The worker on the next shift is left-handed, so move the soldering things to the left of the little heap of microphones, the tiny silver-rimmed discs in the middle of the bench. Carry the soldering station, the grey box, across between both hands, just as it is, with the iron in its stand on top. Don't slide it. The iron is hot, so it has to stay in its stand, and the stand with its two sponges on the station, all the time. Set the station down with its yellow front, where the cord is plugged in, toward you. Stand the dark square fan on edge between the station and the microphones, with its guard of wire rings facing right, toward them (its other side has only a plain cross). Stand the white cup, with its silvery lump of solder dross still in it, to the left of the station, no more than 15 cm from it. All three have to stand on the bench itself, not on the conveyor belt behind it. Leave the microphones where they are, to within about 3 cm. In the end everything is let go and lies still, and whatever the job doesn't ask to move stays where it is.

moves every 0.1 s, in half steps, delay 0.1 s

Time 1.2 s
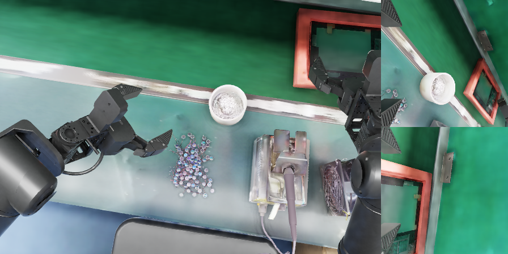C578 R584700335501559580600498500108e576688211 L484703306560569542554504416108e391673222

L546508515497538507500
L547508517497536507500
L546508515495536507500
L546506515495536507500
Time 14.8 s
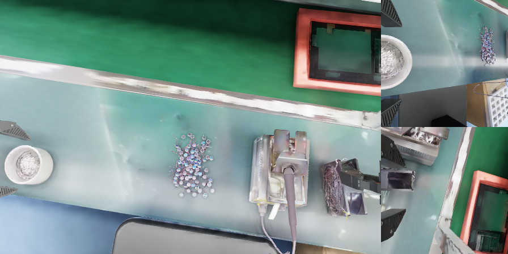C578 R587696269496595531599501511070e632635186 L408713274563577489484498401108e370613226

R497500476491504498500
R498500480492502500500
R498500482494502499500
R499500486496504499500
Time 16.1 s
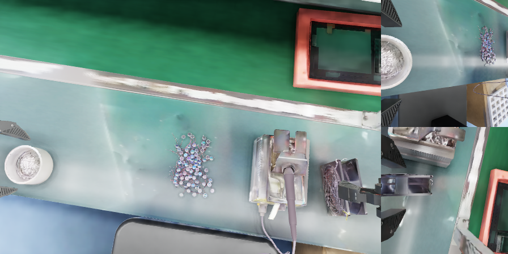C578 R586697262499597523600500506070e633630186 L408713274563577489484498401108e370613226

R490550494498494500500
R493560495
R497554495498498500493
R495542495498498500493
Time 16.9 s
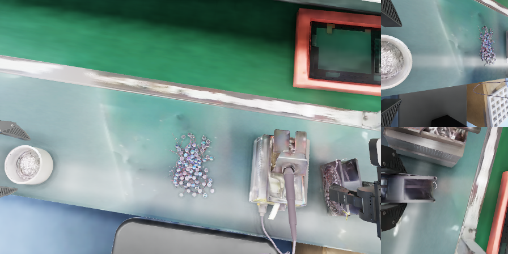C578 R585711261498597523600500510043e633633186 L408713274563577489484498401108e370613226

R502494502500500500485
R503482503500502500485
R504462509500500500485
R505448515
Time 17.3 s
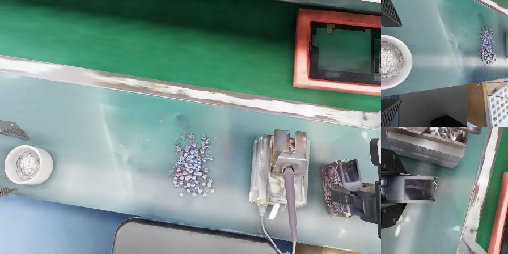C578 R584708261497598521600501510043e633631187 L408713274563577489484498401108e370613226

R506452517
R507464515
R504480509
R504490507
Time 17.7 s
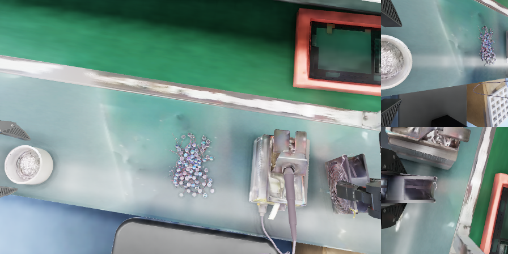C578 R585701263497598522599500510043e634625188 L408713274563577489484498401108e370613226

R503496505
R503498503
hold
R501498504
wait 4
R499496515506498501490
R498496529511496502490
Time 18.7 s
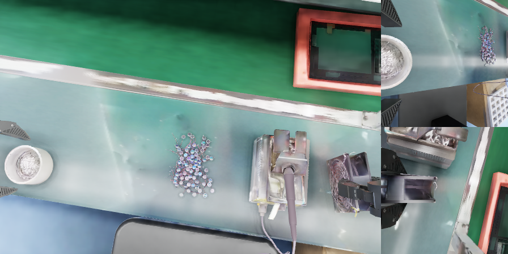C578 R585700264498597524599500510043e634625188 L408713274563577489484498401108e370613226

R498492549517492504490
R501490561521488504490
R498490568524488505490e497528503
R496490568524488507490
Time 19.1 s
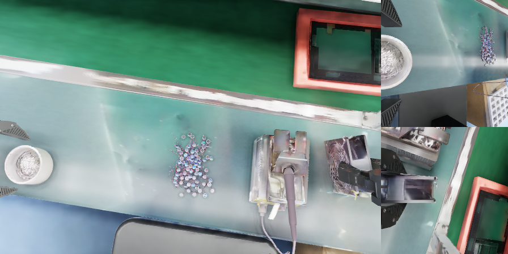C578 R585699276492592537598501518043e633630188 L408713274563577489484498401108e370613226

R496490568522488508490
R497486570524488507490
R495486571524486505490
R490486568522486506490
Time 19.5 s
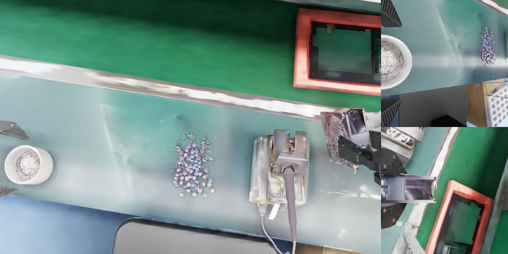C578 R584697292483583552596502530043e631638190 L408713274563577489484498401108e370613226

R484484567519482504490
R477484564517478504490
R468482562515476503490e489526535
R464480561513474503490e487524544
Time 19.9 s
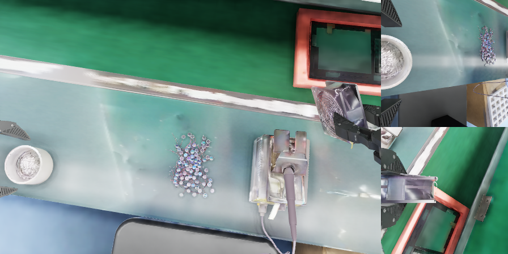C578 R580694303473578557591500542043e629643194 L408713274563577489484498401108e370613226

R452478553506468501490
R447478546503466497490
R439472540502464498490
R436474534497464497490
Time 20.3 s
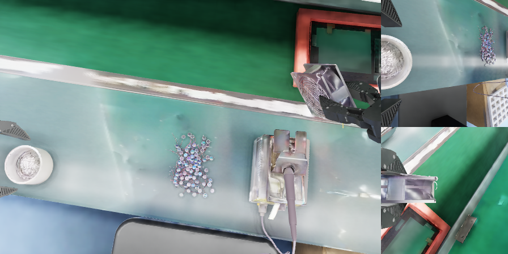C578 R570691312460577550578499563043e626645206 L408713274563577489484498401108e370613226

R437474532496464493490
R433472533496462493490
R435474530497462495490
R436478528499462494490
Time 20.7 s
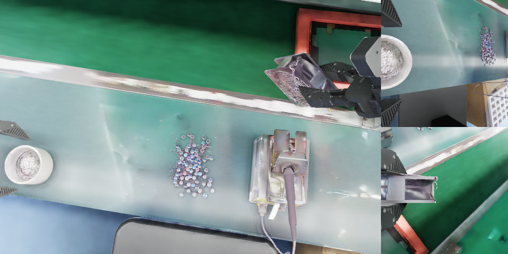C578 R556687318451581533555499583043e621642223 L408713274563577489484498401108e370613226

R437484522498464492490
R436488516498464492490
R435492510498462492490
R438498505498462492490
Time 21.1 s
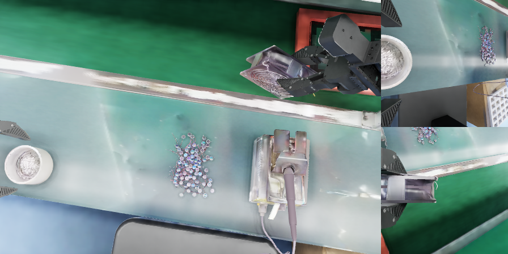C578 R543686320448584518531499595043e615637234 L408713274563577489484498401108e370613226

R438504497498462492490
R439506493500462492490
R440512486501462494490
R439514482503462493490
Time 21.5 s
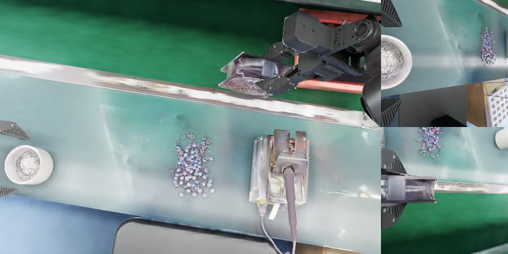C578 R532687318449586505507498600043e609635241 L408713274563577489484498401108e370613226

R439518480501464494490
R438516479501462494490
R438518479502462491490
R438518479502462491490
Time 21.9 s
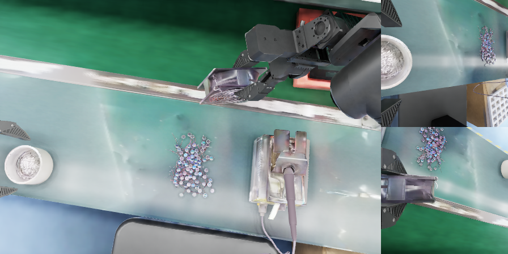C578 R520690314454589493480497598043e602635248 L408713274563577489484498401108e370613226

R438516479501462494490
R440516480501464494490
R440518478503464493490
R438518477503462493490
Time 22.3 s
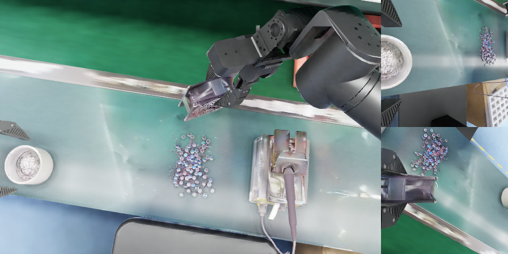C578 R508694310462591483455498589043e592635254 L408713274563577489484498401108e370613226

R439518472502462491490
R438518470502464491490
R439518466505464493490
R443520463505466493490
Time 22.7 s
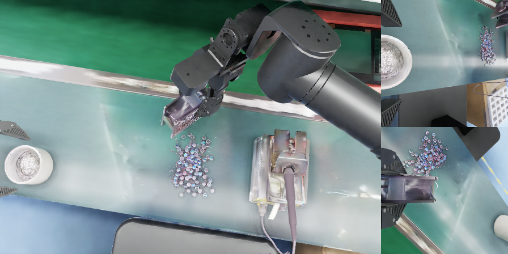C578 R496697304472593476433499574043e580634259 L408713274563577489484498401108e370613226

R446520460507468492490
R446520458507468494490
R448520456507466494490e455482512
R448522456507468494490e452480512
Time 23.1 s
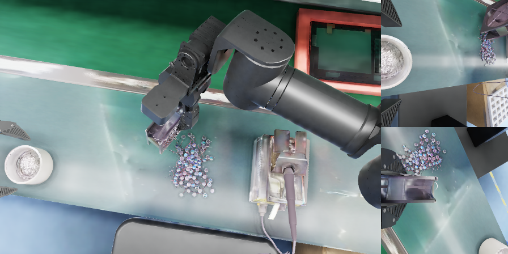C578 R485701295482595475417499556043e570634261 L408713274563577489484498401108e370613226

R452520459509470492490
R452520457509470492490
R462526465505476495490
R474532475503484497490
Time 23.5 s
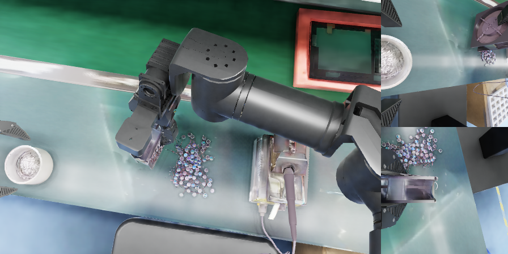C578 R476705288491597478407500538043e562633263 L408713274563577489484498401108e370613226

R491534488
R496528489
R501518494500500500514
R501510496
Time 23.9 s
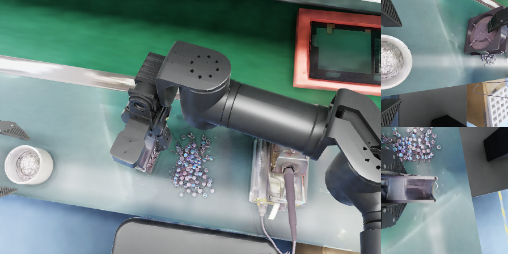C578 R474710286492597479407500536047e559634262 L408713274563577489484498401108e370613226

R502506498498500500521
R504504499498502500514
R502490498500502498510e503486503
R502478498500500498505e503478505
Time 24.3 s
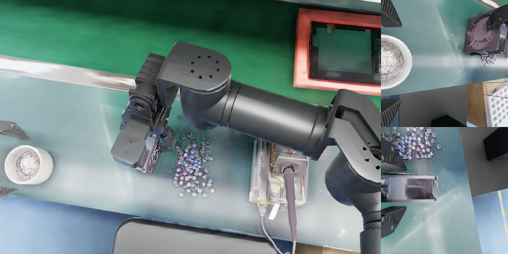C578 R474709286491597479407500536064e559633262 L408713274563577489484498401108e370613226

R502458500
R503448497
R502452500
R502464502
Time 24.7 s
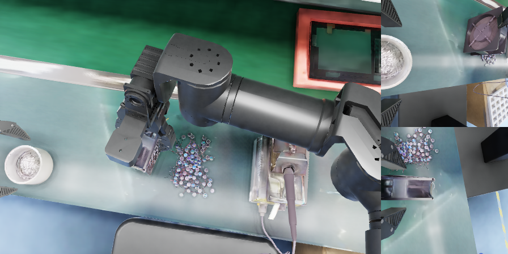C578 R474700286492597479407500535066e560629263 L408713274563577489484498401108e370613226

R502484500
R502496500
R503504497
R503504497
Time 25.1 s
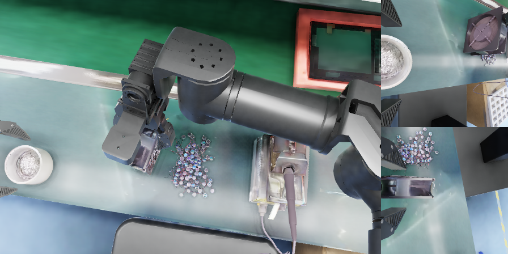C578 R474697286492597479407500536066e560627263 L408713274563577489484498401108e370613226

R503504497
R504504499
R503504497
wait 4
R516496501497506503500 L506488509503504503500
R535492499495510505500 L512476516504508507500
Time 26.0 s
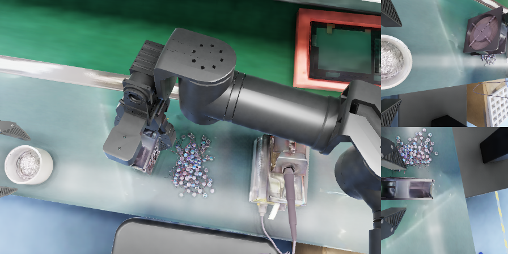C578 R476698285492597478407500537066e563627263 L408713274562578488483498401108e371611226

R549488502493516506500 L523454530505514513500
R555486498493516506500 L530444534506518519500
R543490499495512505500 L528450535507516515500
R545488499495512505500e555486490 L531452530507516513500
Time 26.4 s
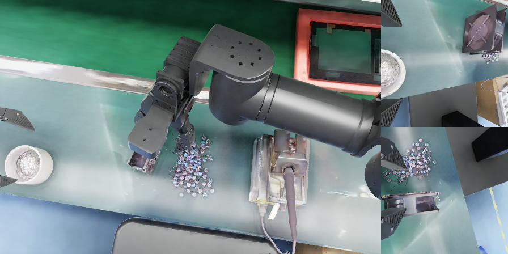C578 R486696285486596475411499546066e574627262 L413704280551585485474499404108e372605227

R550486495493516508500e562484485 L533450532508518517500
R548490504495514503500 L531454530509516512500
R551490501493514504500 L540462526508518510500
R559486498491516508500 L548466524507522515500
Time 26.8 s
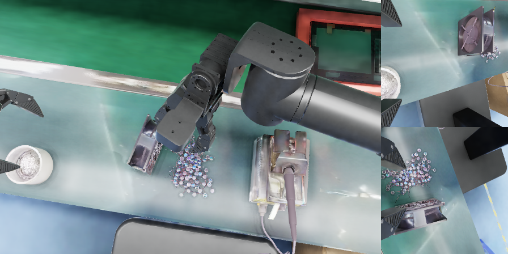C578 R495694284480593471416499555066e586626258 L418696285540590483463499407108e373601228

R572484501491522508500 L567466525511528512493
R571484497491522508500 L572476519512528510493
R569482495491522508500 L574486513510528508489
R569484497491522508500 L577492508510528506492
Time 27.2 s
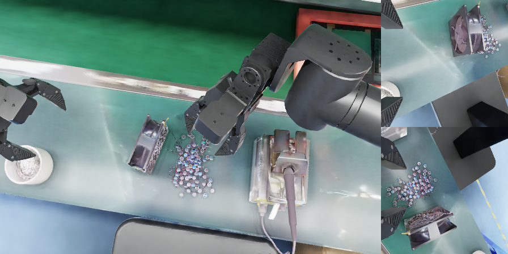C578 R509691284470590469426498567066e600626251 L431691289528595484446501416101e375602233

R569486495493524508500 L579498506510528506490
R571486495493526508500 L577500504510528506493
R570486491494526510500 L573500505510528506490
R570488491494528510500 L572502503508528507493
